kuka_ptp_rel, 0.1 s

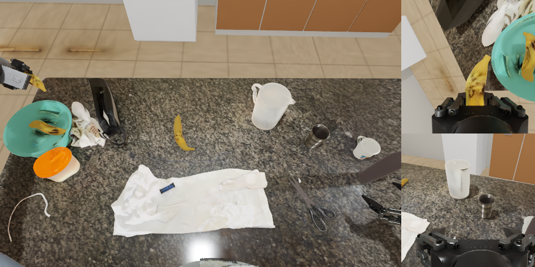R joints -129 52 109 122 51 -34 -51, 296 -461 238, 76 29 -58, 35 -94 -1, 103. L joints 134 27 -108 -57 19 -17 56, 678 635 263, 57 25 -78, -80 37 -46, 32. Camera 109 31 889, 49 0 -87, 0 -100 0

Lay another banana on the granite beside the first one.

L: PTP_REL {A1 0.52, A2 1.01, A3 0.06, A4 -0.70, A5 0.68, A6 0.00, A7 -0.11}
L: GRIP(18.4)
